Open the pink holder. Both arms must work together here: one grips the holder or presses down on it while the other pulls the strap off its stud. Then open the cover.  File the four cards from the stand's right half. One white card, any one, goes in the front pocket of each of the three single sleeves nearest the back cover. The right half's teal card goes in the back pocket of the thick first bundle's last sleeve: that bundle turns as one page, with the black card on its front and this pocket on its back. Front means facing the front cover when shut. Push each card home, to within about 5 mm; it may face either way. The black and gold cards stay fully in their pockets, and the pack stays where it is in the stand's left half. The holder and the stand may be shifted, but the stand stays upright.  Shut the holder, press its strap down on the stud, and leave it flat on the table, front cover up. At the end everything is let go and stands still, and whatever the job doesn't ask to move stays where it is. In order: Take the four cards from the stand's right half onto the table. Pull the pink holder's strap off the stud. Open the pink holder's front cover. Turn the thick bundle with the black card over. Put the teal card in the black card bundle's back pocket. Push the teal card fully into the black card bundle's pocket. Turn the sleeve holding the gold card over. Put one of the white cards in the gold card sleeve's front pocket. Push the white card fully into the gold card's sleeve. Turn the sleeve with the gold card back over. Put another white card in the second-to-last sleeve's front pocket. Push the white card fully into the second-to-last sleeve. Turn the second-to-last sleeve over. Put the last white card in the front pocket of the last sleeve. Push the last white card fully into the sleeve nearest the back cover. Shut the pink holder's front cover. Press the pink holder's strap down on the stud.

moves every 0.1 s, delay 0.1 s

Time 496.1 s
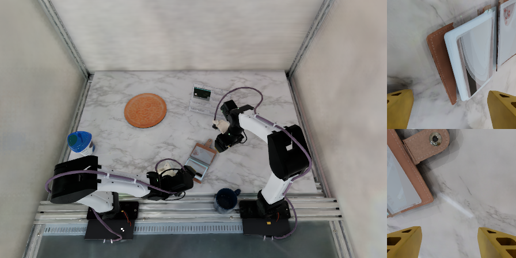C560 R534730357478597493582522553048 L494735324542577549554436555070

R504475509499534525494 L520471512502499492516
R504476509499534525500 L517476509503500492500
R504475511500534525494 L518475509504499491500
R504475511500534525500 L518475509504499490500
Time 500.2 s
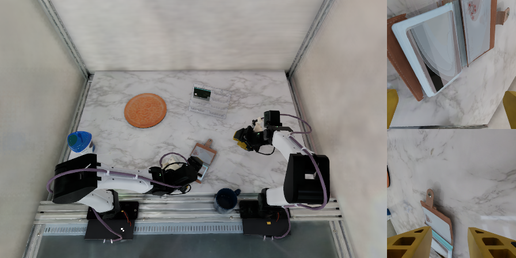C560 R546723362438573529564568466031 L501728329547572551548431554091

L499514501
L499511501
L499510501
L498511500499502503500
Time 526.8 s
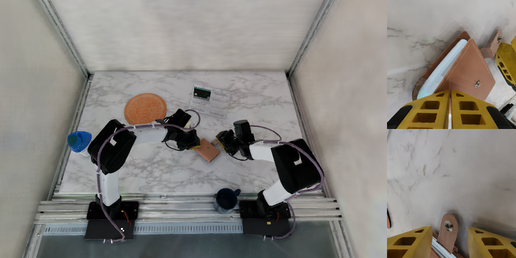C560 R529737371452573549552569449030 L507735361563578503577437510000

R494500503 L502501503
R496497502 L502501503
R496494502 L502501503
R496490503 L502501503
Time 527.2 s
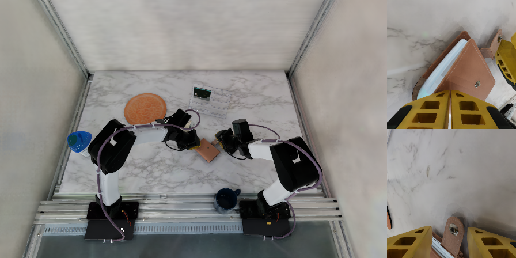C560 R529737372452573549552569449030 L507735361563578503577437510000

R496487503 L502500503
R495484503 L502501503
R494482502 L502501503
R494482502 L502501503
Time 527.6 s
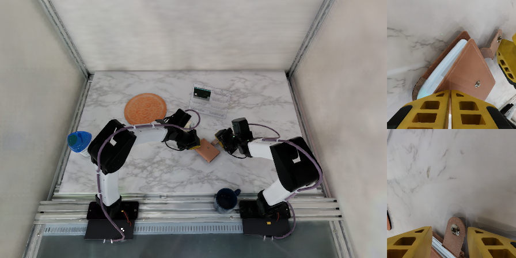C560 R529737372453574548552567447030 L507735361563578503577437510000

R494482502 L502501503
R494484502 L502501503
R494484502 L502500503
R494484503 L502501503
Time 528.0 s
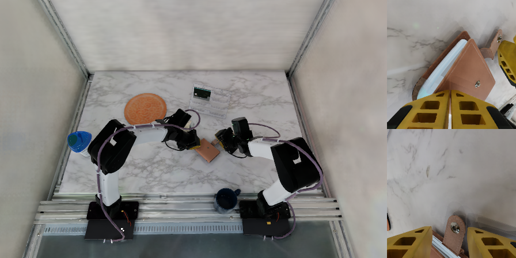C560 R529736371453575547552566446030 L507735361563578503577437510000

R494484503 L502501503
R495486503 L502501503
R496491502 L502501503
R499498500 L502501503
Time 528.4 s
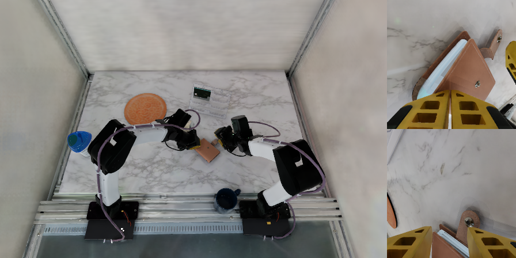C560 R527732373452573548551568448030 L507735361563578503577437510000

R500502499 L502501503
L502501503
L502501503
L502500503
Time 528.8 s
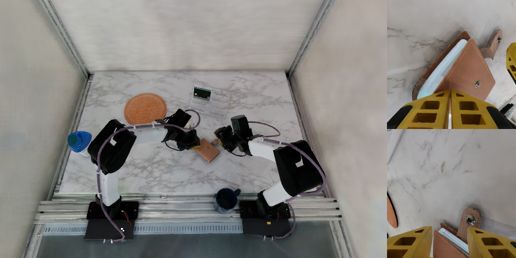C560 R527732372452574548551567447030 L507735361563578503577437510000

R503502496 L502500503
R506504491 L502501503
R507508490 L502501503
R507513488 L502501503
R506518489 L502501503
R504518492 L502500503
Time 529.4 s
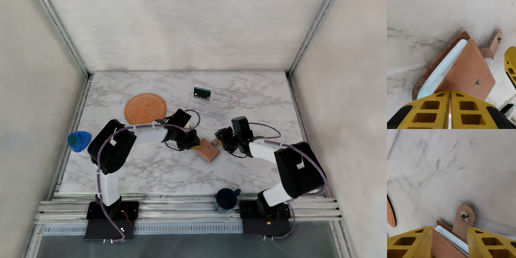C560 R528733370452574547551567446030 L507735361563578503577437510000

R502514496 L502500503
R502512497 L502501503
R502512497 L502500503
R501513498 L502501503
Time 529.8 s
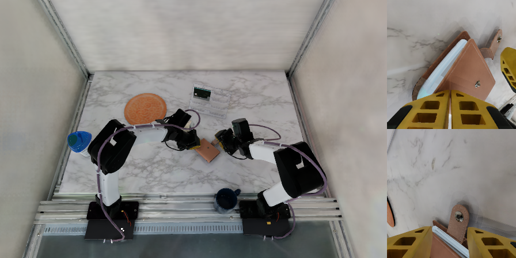C560 R528734370452573548551568447030 L507735361563578503577437510000

R500513499 L502500503
R498513500 L502501503
R497511503 L502500503
R495508505 L502501503
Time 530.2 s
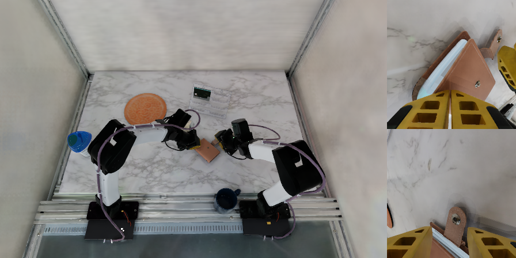C560 R528736370452574547551567447030 L507735361563578503577437510000

R493505508 L502501503
R494502509 L502500503
R496501508 L502500503
R498502506 L502501503
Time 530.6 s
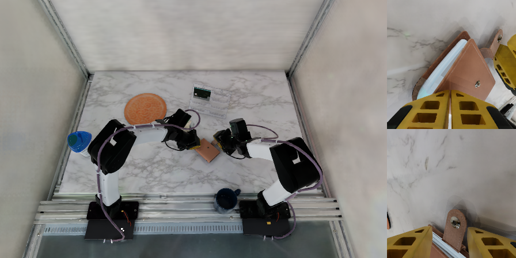C560 R527737370453575546552566446030 L507735361563578503577437510000

R498502505 L502501503
R498502505 L502501503
R498502505 L502500503
R498501505 L502501503
R498501503 L502501503
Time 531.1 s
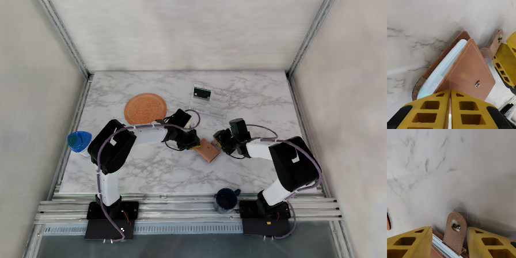C560 R527737371453574547551567446030 L507735361563578503577437510000

R499501502 L502500503
L502501503
L502501503
L502501503
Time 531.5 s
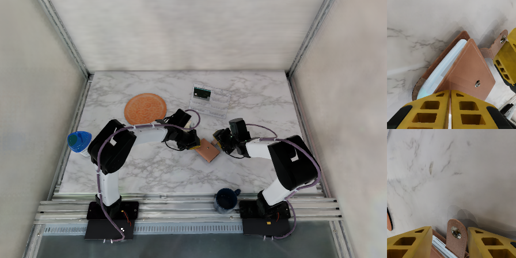C560 R526737372452573548551568447030 L507735361563578503577437510000

L502501503
L502500503
L502500503
L502501503
L502500503
L502500503
L502500503
L502501503
L502500503
L502501503
L502501503
L502501503
R500497500 L502500503
R500493501 L502501503
R499489501 L502501503
R499485502 L502501503
R497483500 L502500503
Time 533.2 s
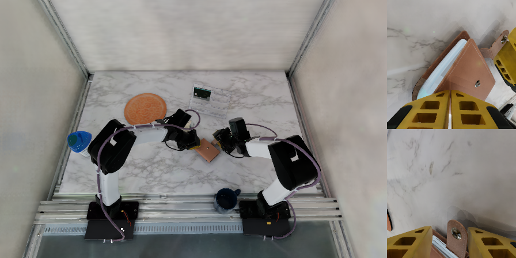C560 R526737372453574547551567446030 L507735361563578503577437510000

R495480499 L502500503
R493478498 L502500503
R492477497503501501500 L502501503
R492479498503501501500 L502501503
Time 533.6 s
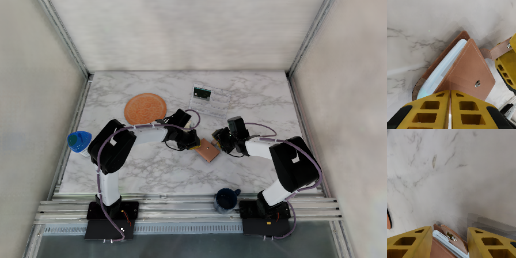C560 R525735371453576546552565445030 L507735361563578503577437510000

R491480498503501501500 L502501503
R492481499503501502500 L502501503
R493482500503500503500 L502500503
R494482501504500503500 L502500503
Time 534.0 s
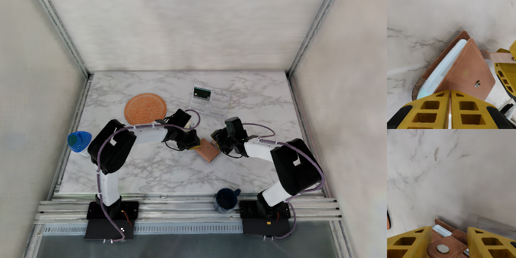C560 R524734370456577546553564445030 L507735361563578503577437510000

R494482501503499504500 L502500503
R494482501504499504500 L502501503
R494482501503499504500 L502501503
R494482501503499504500 L502501503
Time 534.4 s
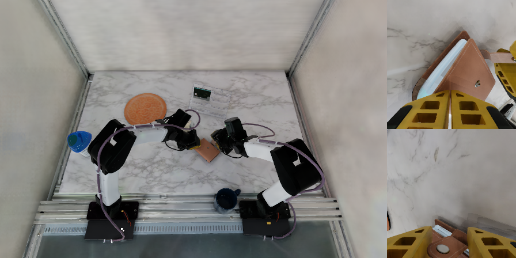C560 R524734370456577547553564444030 L507735361563578503577437510000

R493483502504499504500 L502500503
R494486503503499503500 L502501503
R496492503502499502500 L502500503
R500500503 L502500503
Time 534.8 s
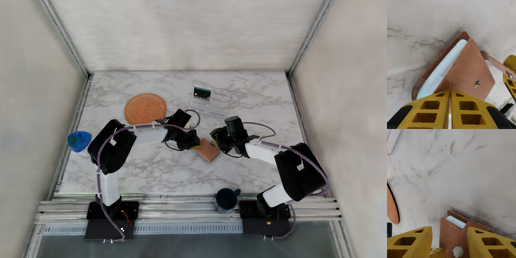C560 R522729370453574548551568447030 L507735361563577503577437510000

R503505500 L502500503
R503506500 L502500503
R503506500 L502500503
R503505500 L502500503
R503505500 L502500503
R502505499 L502500503
R501505499 L502500503
R501505499 L502500503
R502504499 L502500503
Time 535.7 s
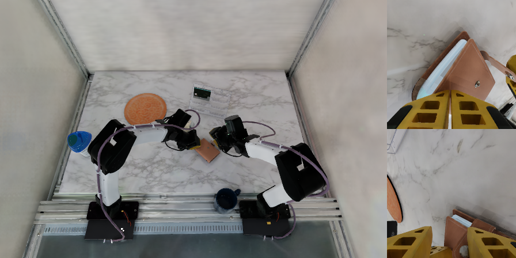C560 R521729370452573548551568447030 L507735361563577503577437510000

R502503499 L502500503
R501502499 L502500503
R501502499 L502500503
R501502499 L502500503
R501502499 L502500503
R501502499 L502500503
R497501496 L502500503
R494501493 L502500503
R492501491 L502500503
R491501490 L502500503
